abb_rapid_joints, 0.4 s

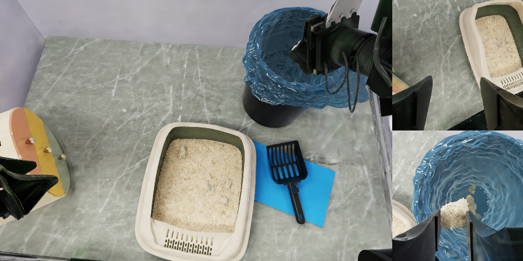R joints 8 113 128 -51 -18 -14, 502 -189 331, 72 42 -55, 51 -86 1, 31. L joints 24 55 73 -65 46 20, 227 280 308, 73 -47 -50, -38 -88 27, 59. Camera 156 -5 770, 34 3 -94, 8 -100 0
T_ROB_R: MoveAbsJ [8.0,112.7,128.2,-51.1,-18.4,-13.6], vmax, fine, tool0;
T_ROB_R: g_MoveTo 31.2;
T_ROB_L: MoveAbsJ [23.9,55.3,72.8,-64.7,46.0,20.3], vmax, fine, tool0;
T_ROB_L: g_MoveTo 59.5;

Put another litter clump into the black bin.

T_ROB_R: MoveAbsJ [6.5,117.0,127.5,-45.7,-14.4,-10.3], vmax, fine, tool0;
T_ROB_R: g_MoveTo 0.0;
T_ROB_L: g_MoveTo 59.9;
